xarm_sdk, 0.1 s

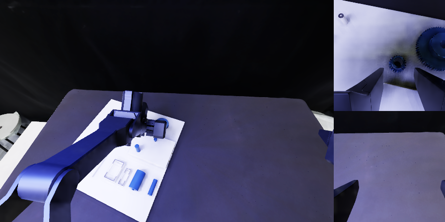R 354 -253 274, 77 -2 -64, -2 -100 0, 86. L 491 216 47, 57 -5 -82, -8 -100 0, 31. Camera 178 94 543, 62 6 -78, 8 -100 -2
right.set_servo_cartesian([353.9, -252.8, 273.9, 179.8, -50.1, -1.1])
right.set_gripper_position(850)
left.set_servo_cartesian([491.2, 216.2, 46.6, 179.8, -34.9, -4.4])
left.set_gripper_position(308)

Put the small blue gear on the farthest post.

right.set_servo_cartesian([353.9, -252.8, 273.9, 179.9, -50.2, -1.1])
left.set_servo_cartesian([497.0, 216.8, 41.0, 180.1, -34.8, -4.4])
left.set_gripper_position(309)
